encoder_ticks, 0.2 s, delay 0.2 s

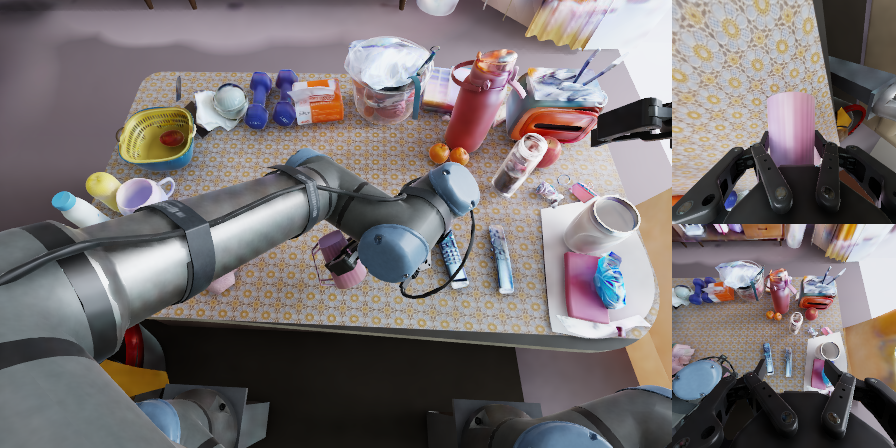R joints -72 -55 -113 -77 83 15, 374 -334 412, 44 1 -90, 0 -100 -1, 88. L joints -125 -104 -114 -73 115 84, 333 28 89, -2 53 -85, -83 46 31, 68. Camera 78 5 757, 44 4 -90, 5 -100 -3
1227,1423,766,1170,2989,2221,88,631,868,746,1222,3357,2999,68

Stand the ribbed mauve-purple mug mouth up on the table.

1227,1423,766,1170,2989,2221,88,725,884,746,1217,3207,3213,28
